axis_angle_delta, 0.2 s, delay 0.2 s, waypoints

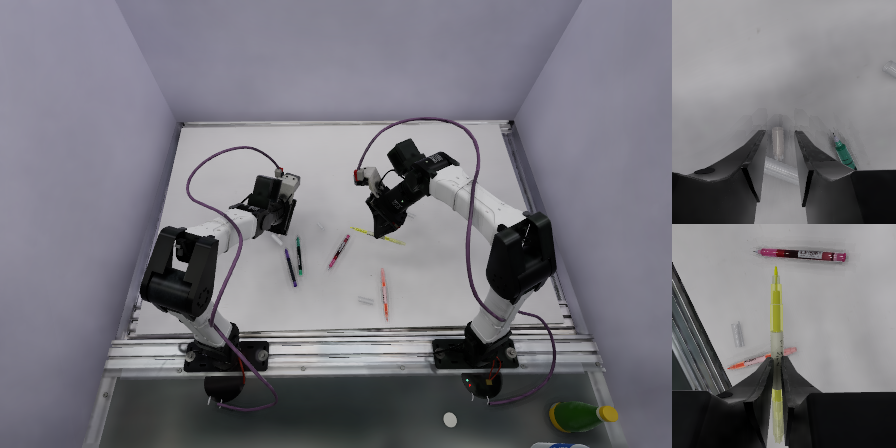R 273 -68 139, -9 61 -79, 85 -37 -39, 8. L 357 188 36, 56 -20 -80, -35 -94 -1, 25. Camera -167 45 951, 49 -1 -87, -1 -100 0

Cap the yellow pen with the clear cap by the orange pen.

right position: 0.0 0.0 -0.1; rotation: 0.39 0.50 0.77 0.8; gripper: 0.0
left position: -1.0 0.3 -1.7; rotation: 0.12 0.98 0.17 2.3; gripper: 2.6
